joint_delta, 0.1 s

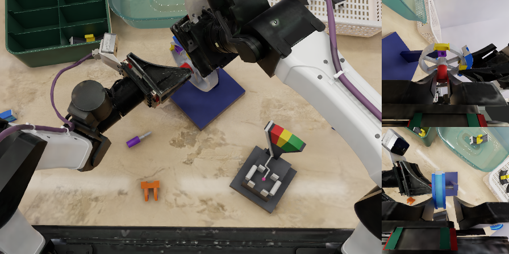R joints 38 105 106 -51 -1 -4, 364 -18 222, 47 41 -78, 67 -74 2, 52. L joints -26 104 33 73 21 -81, 352 25 160, 68 -74 1, -12 -10 99, 24. Camera -2 -2 848, 33 1 -94, 1 -100 -1

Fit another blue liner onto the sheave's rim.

R501505530481468507501 L500500500500500500485
